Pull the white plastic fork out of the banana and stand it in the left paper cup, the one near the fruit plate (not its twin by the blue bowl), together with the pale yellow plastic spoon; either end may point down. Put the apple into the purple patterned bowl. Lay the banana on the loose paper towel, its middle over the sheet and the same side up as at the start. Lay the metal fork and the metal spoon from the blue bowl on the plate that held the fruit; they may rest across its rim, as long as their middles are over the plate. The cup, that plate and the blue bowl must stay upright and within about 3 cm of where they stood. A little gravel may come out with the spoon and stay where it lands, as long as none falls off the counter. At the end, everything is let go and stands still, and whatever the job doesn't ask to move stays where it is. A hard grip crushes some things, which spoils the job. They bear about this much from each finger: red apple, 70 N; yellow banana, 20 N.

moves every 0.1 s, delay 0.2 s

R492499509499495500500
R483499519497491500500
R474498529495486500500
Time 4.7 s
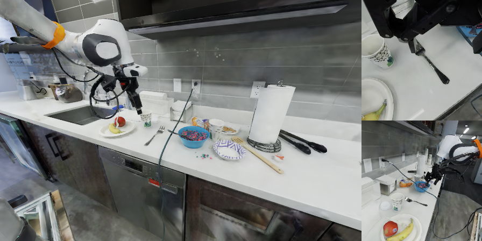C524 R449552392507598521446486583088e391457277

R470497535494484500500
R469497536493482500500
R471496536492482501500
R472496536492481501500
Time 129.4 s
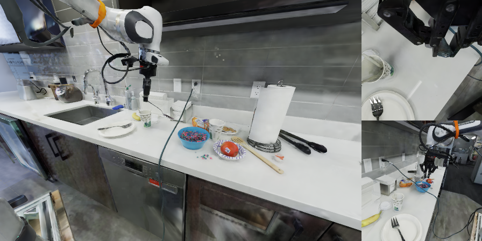C524 R456539399482598505475490596024e407458294

R452509500506497488490
R453509500506497488490
R453510500506497488490
R454511500506497489490
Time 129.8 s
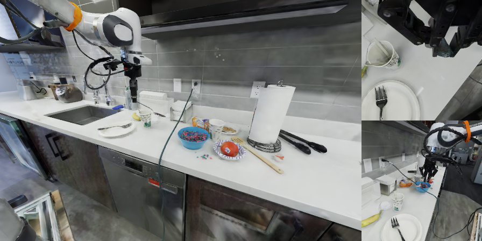C524 R441541402491599508470489595024e400457288

R455512500506497489490
R457513500506497489490
R458514501506497489490
R458515502506497489490
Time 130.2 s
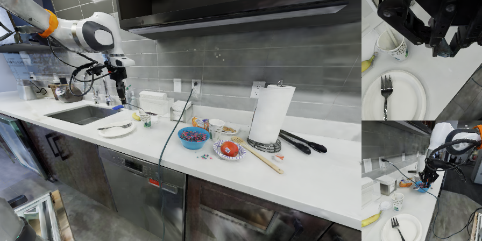C524 R427544404500599511466489593024e394457283

R459517503506497490490
R460518503505497490490
R461520504505497490490
R462521505505497491490
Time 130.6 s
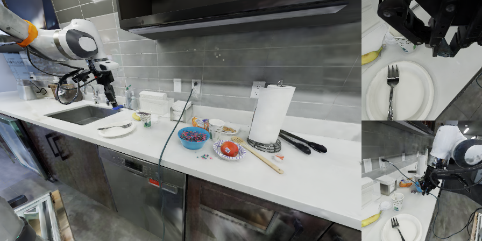C524 R413549406509598515461490592024e391457281

R462523507505496491490
R463526508505496492490
R464529510505496493490
R465532511504496494490
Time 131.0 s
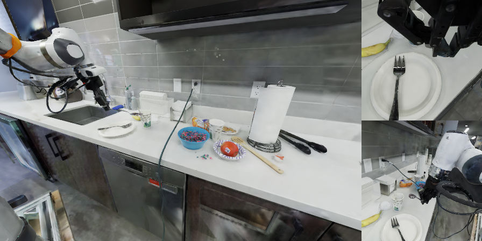C524 R401555408518597518458491590024e388457282

R466534512504496494490
R467535513504496494490
R468536513504496495490
R468537513503496496490
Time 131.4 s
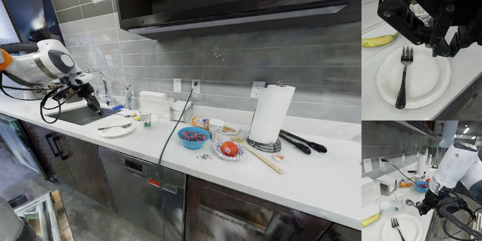C524 R390563411525594522453492588024e388457286

R470539513503496497490
R471539513502497499490
R477529513501498501490
R484528511501498503490
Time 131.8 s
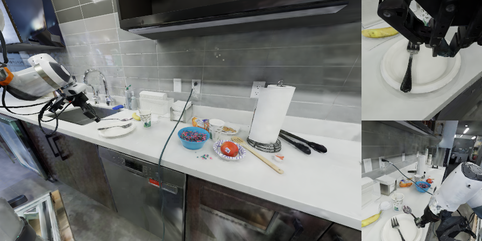C524 R382574412532591526450493586024e392458295

R490526509500499503490
R493524507
R493522505
R494519505
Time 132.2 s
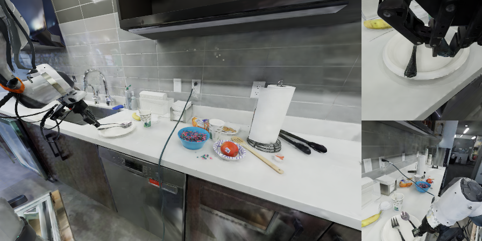C524 R379583414533591527449493586024e398460305

R495515504
R495510504
R494508503
R493507503
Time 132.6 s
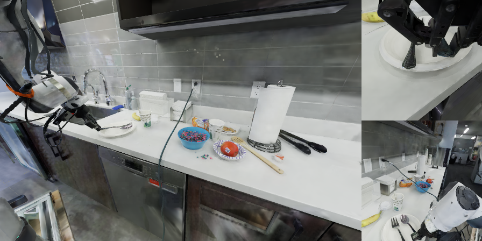C524 R379589415532591526449493586024e402462311

R493508502
R493509502
R494509502
R494507501
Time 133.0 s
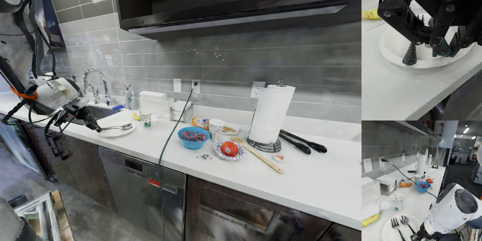C524 R379591415532591527449493586024e403463313

R495505501
R495503501
R495501501
R495501501
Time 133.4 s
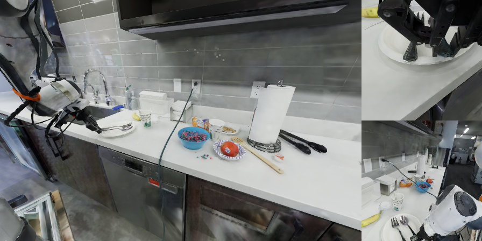C524 R378593415532591527449493586024e404464314

R495501501
R495501501
R496500501
R497500501
R498500500
hold
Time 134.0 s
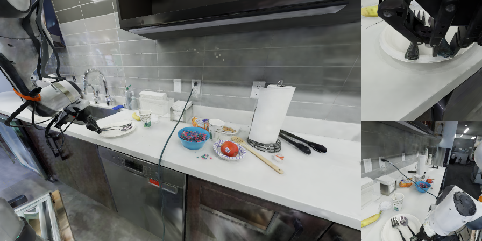C524 R378593416531591527449492586024e404464315

hold
hold
hold
R500500499500500500520
R500500499500500500520
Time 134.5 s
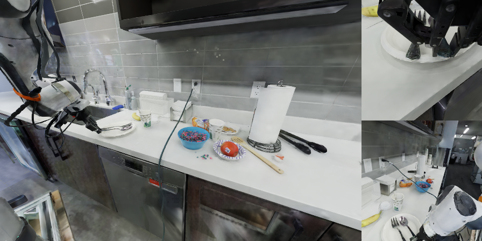C524 R377593416530591527449492585024e404464315

R500500499500500500520
R500500499500500500512
hold
hold
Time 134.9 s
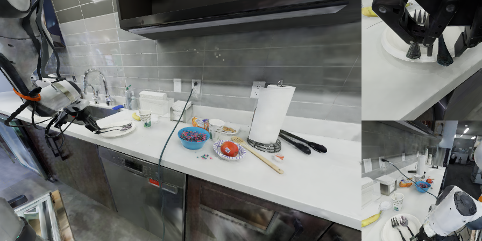C524 R377593416530591527448492585042e404464315

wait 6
R500487499
R500475499
R501460499
R502448499
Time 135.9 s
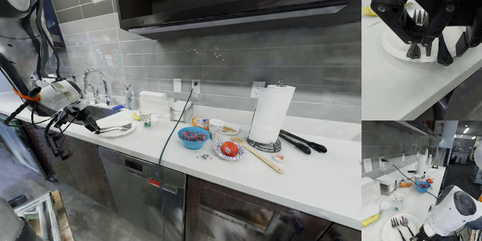C524 R377593416529592527449492586044e404463314

R502436498502499497540
R503429496502499496540
R504424493501499495540
R505422491500499495532
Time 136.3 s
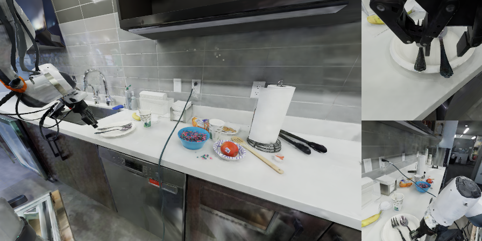C524 R375580416526593527449490586051e398460305

R505442491499499495524
R505464491499500495515
R506485492498500496506
R506497493497500497500
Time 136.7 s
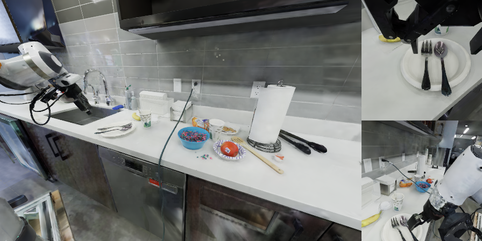C524 R374560416528592529448488585085e388458291

R506501493496500498500
R506502494496500498500
R504501495
R502499498
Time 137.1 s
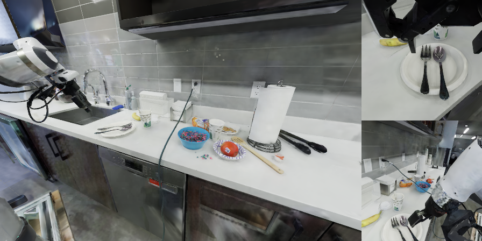C524 R375558415530591529448490585088e387458288

hold
R500498501
R500498501
R500498501
